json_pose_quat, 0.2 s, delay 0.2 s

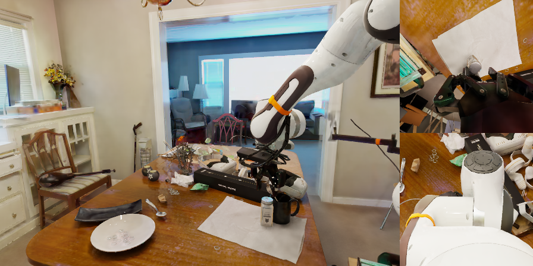R 381 -295 140, -2 1 -100, 90 -45 -2, 68. Camera 225 542 535, 45 -87 -20, -89 -46 -1
{"arm": {"position": [0.381, -0.295, 0.140], "rotation": [0.007, -0.850, -0.527, 0.006], "gripper": 0.068}}

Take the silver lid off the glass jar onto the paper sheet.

{"arm": {"position": [0.378, -0.298, 0.119], "rotation": [-0.001, -0.844, -0.536, 0.000]}}
